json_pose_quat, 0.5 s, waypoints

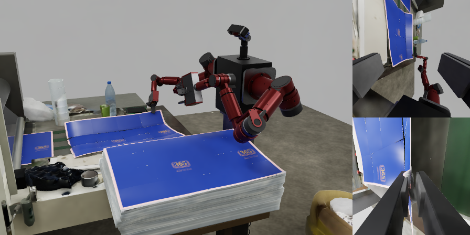R 340 -673 88, 22 56 -80, 2 -82 -57, 9. L 403 79 439, 25 -87 -43, 0 -44 90, 78. Camera 982 1618 911, -32 -88 -34, -94 34 0
{"right": {"position": [0.340, -0.673, 0.088], "rotation": [0.296, -0.949, 0.025, -0.108], "gripper": 0.009}, "left": {"position": [0.403, 0.079, 0.439], "rotation": [0.523, 0.843, 0.067, 0.107], "gripper": 0.078}}

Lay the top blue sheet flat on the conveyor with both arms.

{"right": {"position": [0.334, -0.733, 0.108], "rotation": [0.249, -0.962, 0.029, -0.107], "gripper": 0.000}, "left": {"position": [0.403, 0.078, 0.438], "rotation": [0.516, 0.847, 0.067, 0.107]}}
